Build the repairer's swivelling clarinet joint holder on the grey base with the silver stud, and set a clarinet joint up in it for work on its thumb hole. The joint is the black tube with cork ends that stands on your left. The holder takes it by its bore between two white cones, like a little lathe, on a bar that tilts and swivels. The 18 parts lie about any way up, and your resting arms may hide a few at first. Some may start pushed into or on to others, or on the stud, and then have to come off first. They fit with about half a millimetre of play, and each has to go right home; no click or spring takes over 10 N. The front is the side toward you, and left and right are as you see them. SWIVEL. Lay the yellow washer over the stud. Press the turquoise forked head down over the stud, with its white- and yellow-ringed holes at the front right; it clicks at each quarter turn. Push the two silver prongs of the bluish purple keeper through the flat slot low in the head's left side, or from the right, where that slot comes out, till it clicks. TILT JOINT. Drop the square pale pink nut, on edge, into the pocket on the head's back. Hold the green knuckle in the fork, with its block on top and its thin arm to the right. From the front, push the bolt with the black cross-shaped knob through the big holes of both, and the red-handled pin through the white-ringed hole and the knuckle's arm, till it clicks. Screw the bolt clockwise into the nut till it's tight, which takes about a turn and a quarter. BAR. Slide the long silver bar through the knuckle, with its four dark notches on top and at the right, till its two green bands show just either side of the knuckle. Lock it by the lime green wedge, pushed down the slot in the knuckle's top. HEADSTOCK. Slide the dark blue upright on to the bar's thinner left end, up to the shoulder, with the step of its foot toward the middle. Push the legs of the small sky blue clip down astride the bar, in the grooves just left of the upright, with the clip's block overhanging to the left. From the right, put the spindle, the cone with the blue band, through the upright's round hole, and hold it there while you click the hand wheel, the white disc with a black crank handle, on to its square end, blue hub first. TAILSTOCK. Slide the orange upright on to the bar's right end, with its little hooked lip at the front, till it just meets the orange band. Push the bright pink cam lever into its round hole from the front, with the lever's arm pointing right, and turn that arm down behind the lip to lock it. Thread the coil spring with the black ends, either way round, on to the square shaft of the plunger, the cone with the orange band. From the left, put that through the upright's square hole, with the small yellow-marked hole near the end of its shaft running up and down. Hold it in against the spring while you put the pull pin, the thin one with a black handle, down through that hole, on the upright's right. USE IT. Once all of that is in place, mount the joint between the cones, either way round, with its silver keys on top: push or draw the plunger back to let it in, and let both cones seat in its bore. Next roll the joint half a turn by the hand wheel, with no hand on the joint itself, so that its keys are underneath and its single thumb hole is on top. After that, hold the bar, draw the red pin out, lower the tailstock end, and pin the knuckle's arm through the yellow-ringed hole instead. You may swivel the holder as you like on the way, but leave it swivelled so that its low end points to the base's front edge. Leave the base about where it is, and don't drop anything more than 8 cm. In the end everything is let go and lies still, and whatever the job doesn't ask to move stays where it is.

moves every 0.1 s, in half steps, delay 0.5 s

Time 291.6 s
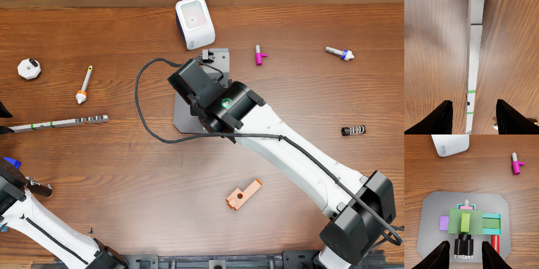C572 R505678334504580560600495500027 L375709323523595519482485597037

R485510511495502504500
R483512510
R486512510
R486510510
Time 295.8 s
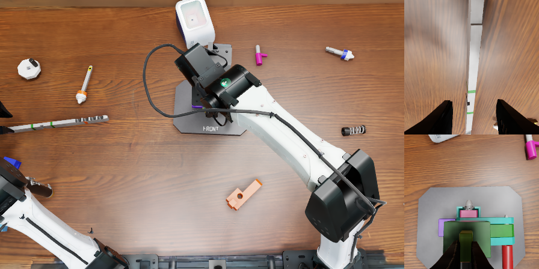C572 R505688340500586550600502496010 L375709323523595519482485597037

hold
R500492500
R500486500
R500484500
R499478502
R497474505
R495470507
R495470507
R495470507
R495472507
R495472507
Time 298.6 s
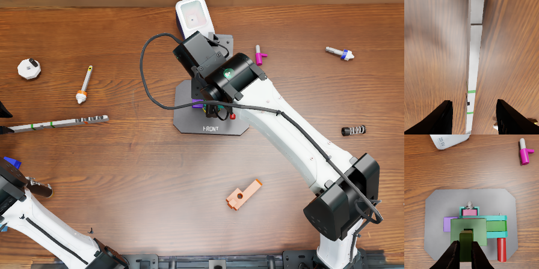C572 R505679340500587550600502496010 L375709323523595519482485597037

L507530507
L510546507498504499500
L515554503495504497500
L512544501495504497500
L516546501495504497500
L518550502495502497500
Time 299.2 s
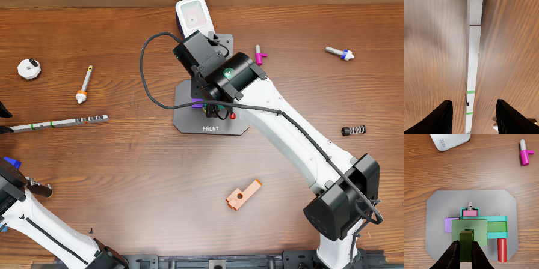C572 R505679340500587550600502496010 L374710324522595520482484597037

L518550502495502494500
L519546501495502494500
L516544501493502495500
L517542500493502495500
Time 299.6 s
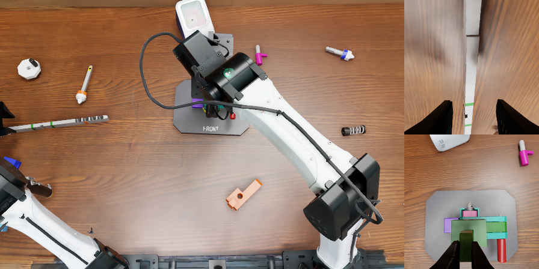C572 R505679340500587550600502496010 L374713325521595521482483597037

L518542502495502497500
L517542500493500495500
L516538499493500495500
L514532497493500495500
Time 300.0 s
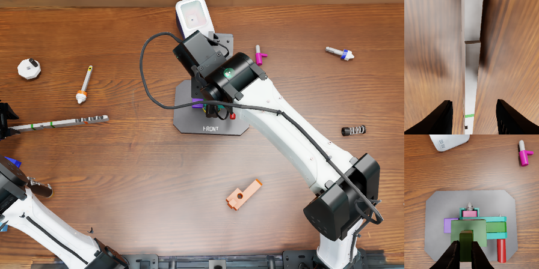C572 R505679340500587550600502496010 L375717325521595521483483597037

L512530496493500495500
L512528496493500495500
L512528496493500495500
L512526496495500497500
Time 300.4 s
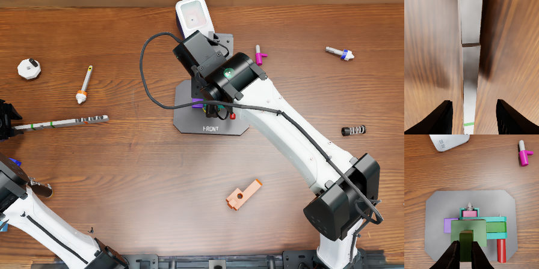C572 R505679340500587550600502496010 L375720326521595521484483597037

L509522497
L507512497
L501506498
L500502500
hold
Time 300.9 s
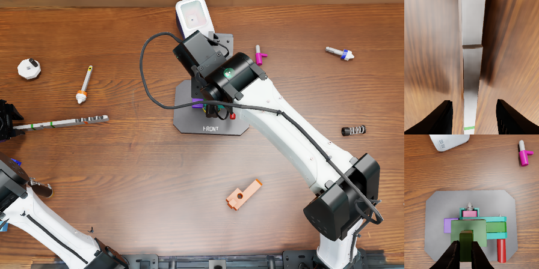C572 R505679340500587550600502496010 L376721326522595520483484597037

hold
L500500500500500500464
L500500500500500500464
L500500500500500500488
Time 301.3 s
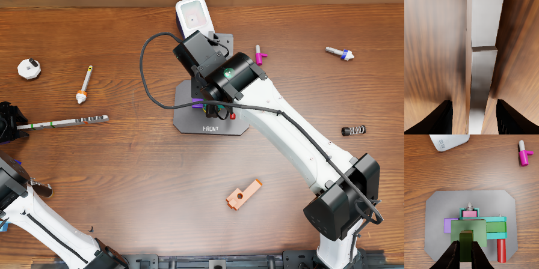C572 R505679340500587550600502496010 L377724326524595519483485597037

L500500500498500499492
L500500500498500499492
L500500500500500500492
hold
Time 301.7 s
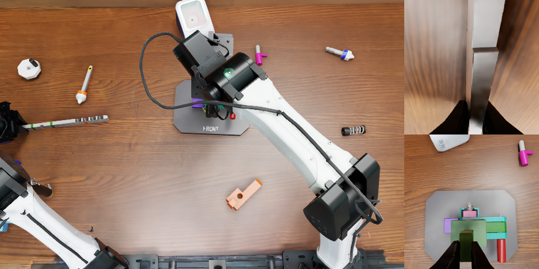C572 R505679340500587550600502496010 L377724326523595519483485597011

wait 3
R500488500 L500488500
R500478500 L500478500
R487476494509488494490 L499462502
R476484489516480487490 L498446506
R474496477522472479490 L509436526504502505492
R476500464524466473490 L523430540505504506492
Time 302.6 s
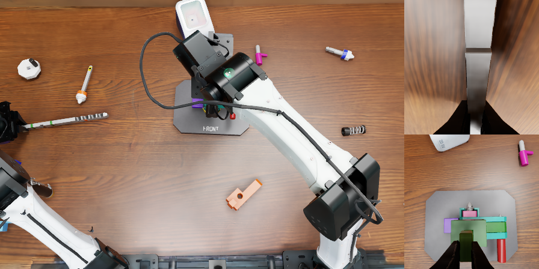C572 R505679340501587550600502496010 L377724326523595519483485597010

R483492462525468474490 L548434550504506505492
R492486466524472475490 L558436554504506505492
R497486469521476476490 L554438552504504505492
R498490467520478478490 L554434549505504506492
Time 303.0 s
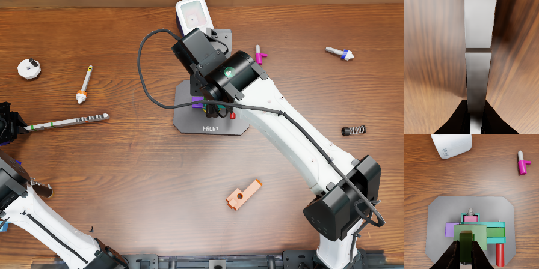C572 R504676341501584554600499500010 L379722324526595515483489598010

R498494467520478478490 L555434547505504506492
R498494464520478478490 L562434545504504505492
R499494463521480476490 L564432544507504505492
R501494460521480476490 L567434544507504505492
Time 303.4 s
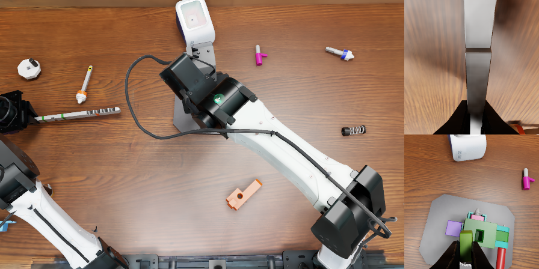C572 R500677337500577564598487515010 L388718330528596510488493599010

R503494461521480476490 L568432539507502505492
R508494460521482476490 L569428537507502505492
R509494458521482476490 L571428531507504505492
R511496456521482476490 L571428531508504506492
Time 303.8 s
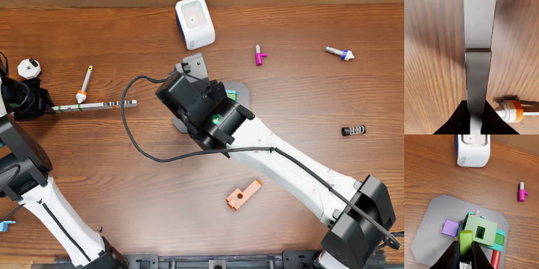C572 R499677333500570571594475524010 L400714336529596506492496600010

R512498455523484474490 L571428527508504506492
R514500454523484474490 L573426524508502506492
R517500454523484474490 L575424522508502506492
R526504448526484469490 L572422518510502507492
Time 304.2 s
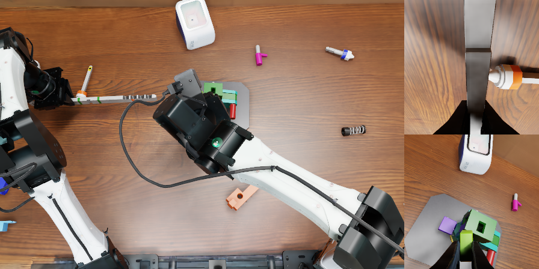C572 R498678328499562578588463530010 L413711341530596501497500600010

R531508441530484467490 L571422517511502505492
R534530453529484464490 L555428511512500503492
R536548472526488465490 L540432513515498503492
R533562501515494467490 L519436511517496504492
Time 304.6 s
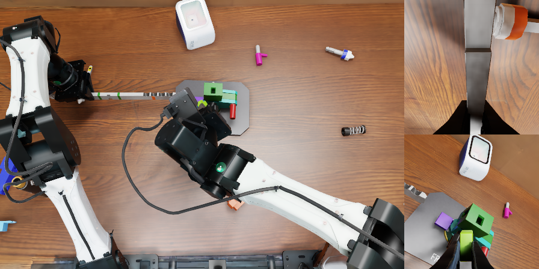C572 R498678322498553585580451533010 L427708343529596495502505600010

R524562514506496473490 L506438509517496504492
R514560522501498481490 L497440508516496501492
R516562523497498483490 L495444507516498501492
R512558518496498488490 L497446508516498501492
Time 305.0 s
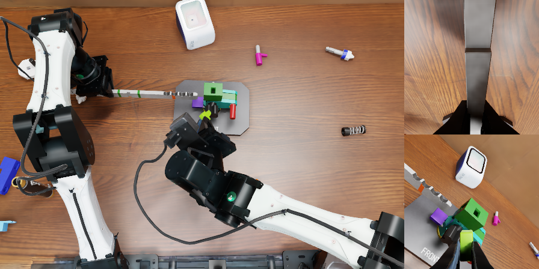C572 R501680316494539592572438531010 L440706344528595491505508600010

R507546507494496491490 L497448508515498503492
R506544502493494493490 L497454505513498502492
R504540501495494494490 L498470503509500501492
R505542503495496494490 L499488502
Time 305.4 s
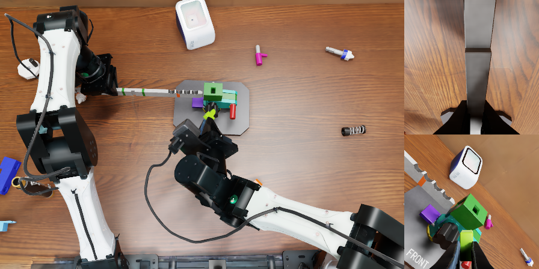C572 R503686319496532595566430527010 L442705344528596492504507600010

R506546502495496494490
R506544502493496495490
R506542502493494495490
R504538501493494495490
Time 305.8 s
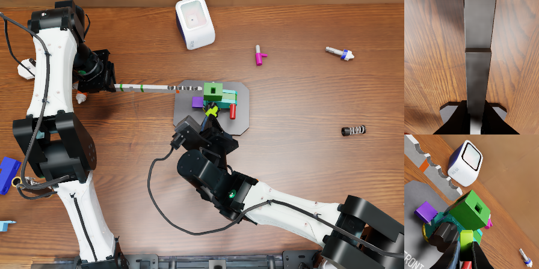C572 R504690322497532595565428526010 L442699345527596497504502600010

R503536495493494495490
R503532492493496495490
R503530492495496497490
R501528491495496497490
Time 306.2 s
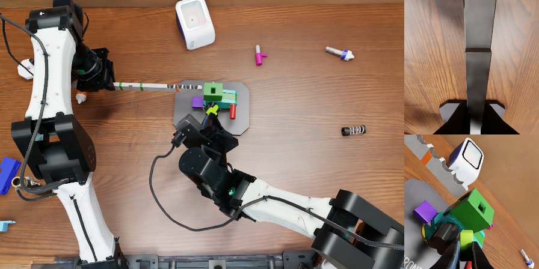C572 R504692324498532595564428526010 L442698345527596498504501600010

R503526492495496497490
R503522492495496497490
R499512494
R498506496
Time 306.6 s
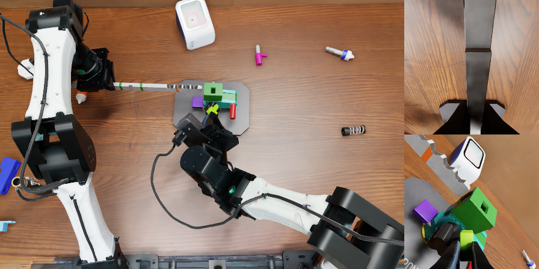C572 R504693325498532595564427526010 L442698345527596498504501600010

R498506496
R499506497
R499504497
R498504499
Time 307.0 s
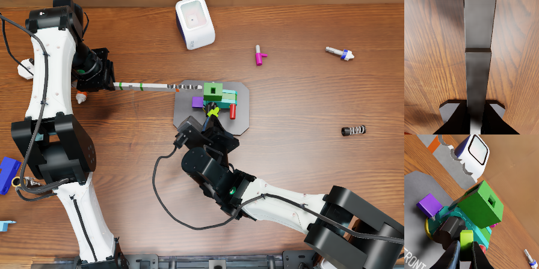C572 R505696324497534594562427528010 L442698345527596498504501600010

R498504499
R499504497
hold
hold
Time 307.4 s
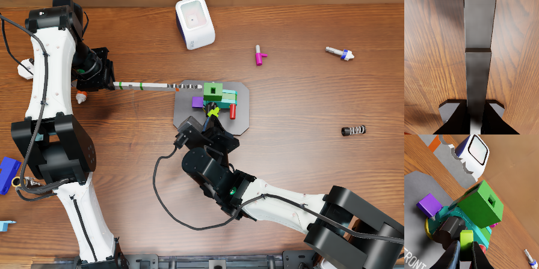C572 R505696324497533594562427528010 L442697345527596498504501600010

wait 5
R500490500 L502500497
R500480500 L505500493503500502492
R497476501 L506502492
R486468503504498505490 L506500485
R476464503506498509490 L506488485
R473462504506498509490 L506484487
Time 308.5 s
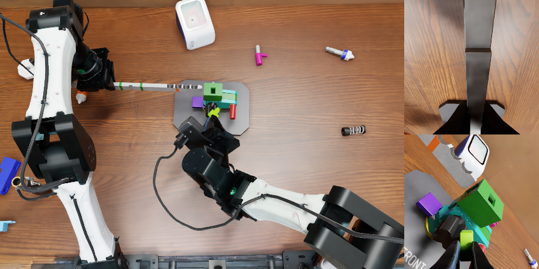C572 R505696324497534594562427528010 L442698345527596498504501600010

R471460504506498509490 L505482489
R464460502506498509490 L505482489
R462458503508498510490 L506480492
R464460502507498512490 L505482496
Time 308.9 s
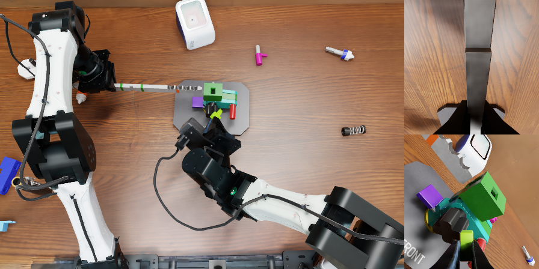C572 R506698323499536593559425529010 L442700345527596498504501600010

R469462503507500512490 L504490498
R472466505507500512490
R473466504507500512490 L502504497
R473466504507500512490
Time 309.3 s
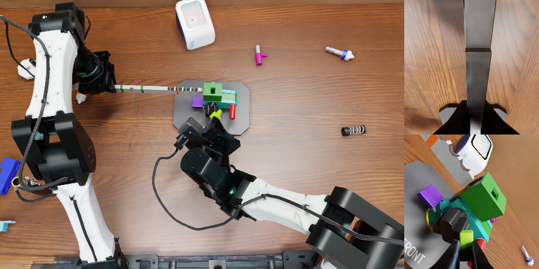C572 R506697323499536593558425530010 L442700344527596498504501600010

R473466504507500512490
R478472504505500511490
R494484505504502505490
R504490505
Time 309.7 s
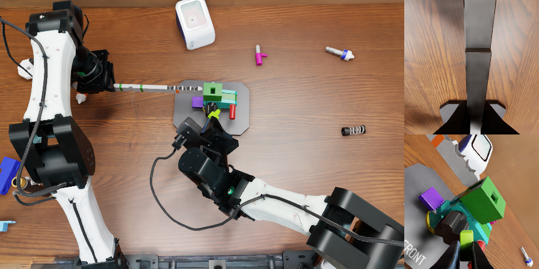C572 R505697323499536593558424530010 L442698344526596499504500600010

R507494505
R507494505
R507494505
R507494505
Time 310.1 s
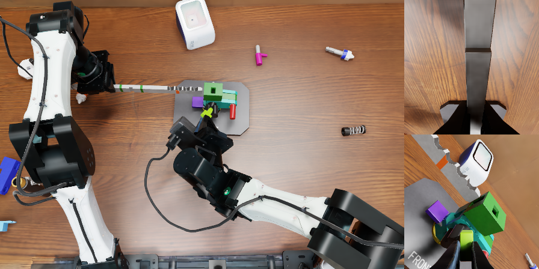C572 R501694323495535593561427531010 L442698344526596499503500600010

R505496503
R503496502
R502498501
hold
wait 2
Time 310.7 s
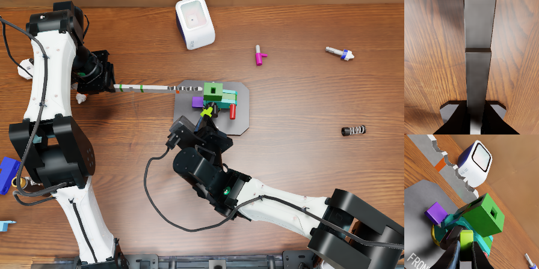C572 R501693323495535594562427530010 L442698344526596499503500600010

L501496503
L501492506501502503492
L503490507
L504490508
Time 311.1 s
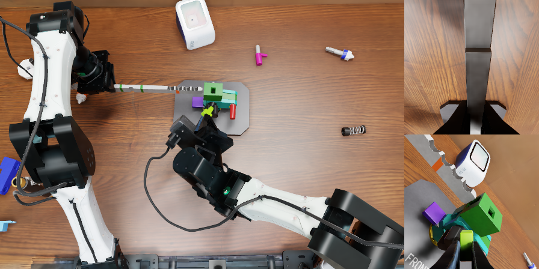C572 R501693323496534594562427529010 L442698344526596499503500600010

L503490507
L503492507
L503492507
L504492505
L505492506
L504492505
L507492505
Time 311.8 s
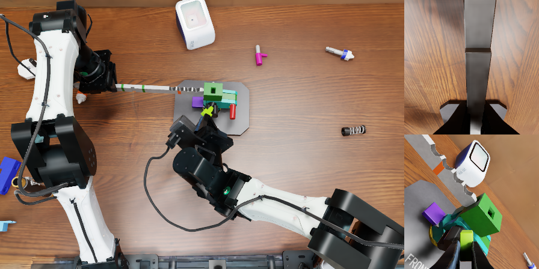C572 R501693323496534594562427529010 L443698344525597499504500600010

L509492504
L512492503
L513494502
L509496501
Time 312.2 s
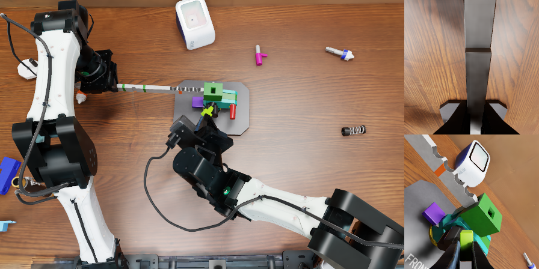C572 R501693323496534594562427529010 L444698344525597499504500600010

L504498501
hold
hold
hold
hold
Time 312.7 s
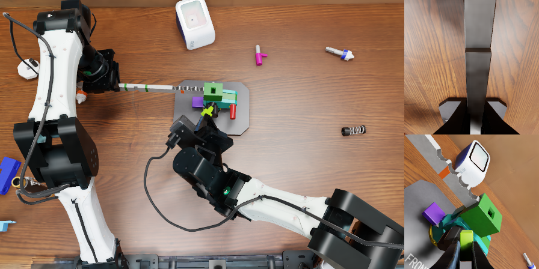C572 R501693323496534594562427529010 L445698344525597499504500600010

hold
L502498501
L504500501
L507500500
L507500500
L513500499
L516500499
L517500500
L518500498
L518500498
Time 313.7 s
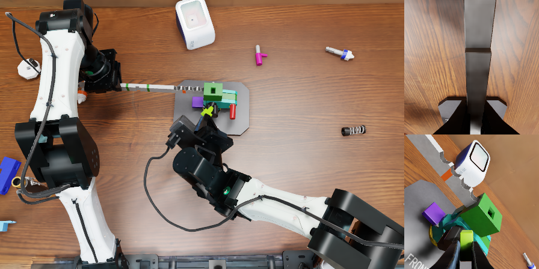C572 R501693323496534594562427529010 L446698344525597499504500600010

L516500499
L518500498
L518502498
L517500500
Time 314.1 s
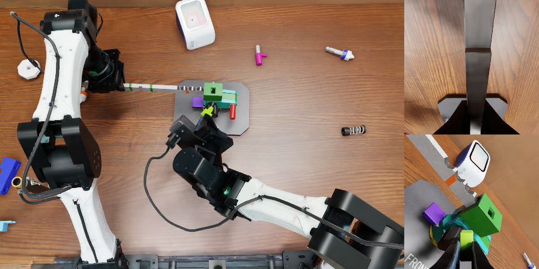C572 R501693323496534594562427529010 L448697344525597499505500600010

L518502498
L518502498
L516502499
L516502499
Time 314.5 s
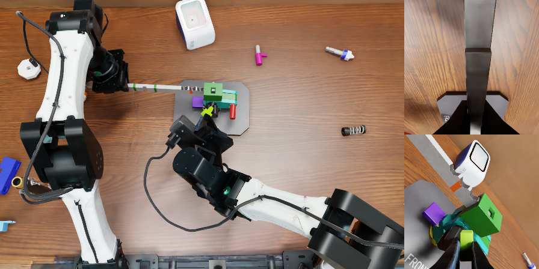C572 R501693323496534594562427529010 L451697344525597499505499600010

L517502497
L516500499
L518502498
L518502498
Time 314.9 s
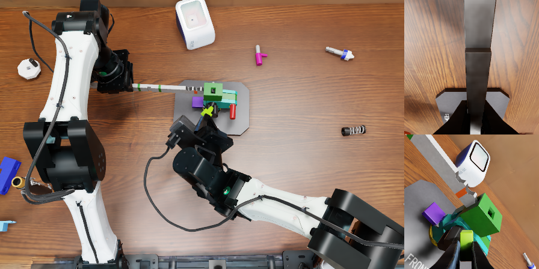C572 R501693323496534594562427529010 L453697344525597499505499600010

L516502499
L516502499
L518502498
L517502497
